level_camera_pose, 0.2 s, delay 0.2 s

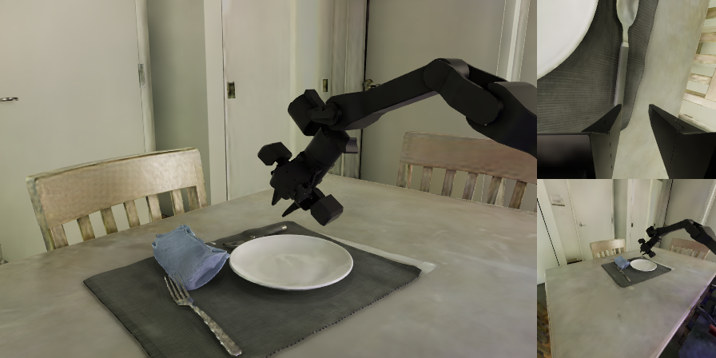R 26 257 817, -47 79 39, -64 -61 47, 27. Camera 320, 0 24 97, 100 0 0
R506564454453579539436439547027

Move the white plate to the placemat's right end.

R506564452453579539436439547027
